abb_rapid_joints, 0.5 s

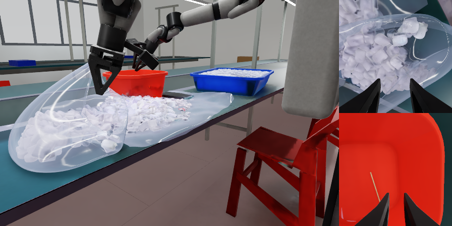R joints -54 15 -52 -57 -9 17 -37, 663 -68 132, 51 29 -81, 86 -9 51, 18. L joints -81 73 -103 -111 -31 4 -46, 354 309 126, 23 17 -96, -75 66 -6, 37. Camera -100 601 213, 62 -73 -27, -76 -65 0
T_ROB_R: MoveAbsJ [-54.0,15.0,-52.0,-56.6,-9.3,17.3,-37.3], vmax, fine, tool0;
T_ROB_R: g_MoveTo 17.8;
T_ROB_L: MoveAbsJ [-80.7,72.6,-102.6,-110.6,-31.0,4.0,-45.9], vmax, fine, tool0;
T_ROB_L: g_MoveTo 37.1;

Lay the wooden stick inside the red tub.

T_ROB_R: MoveAbsJ [-58.7,23.3,-56.9,-69.0,-1.9,24.6,-38.4], vmax, fine, tool0;
T_ROB_R: g_MoveTo 18.3;
T_ROB_L: g_MoveTo 36.9;
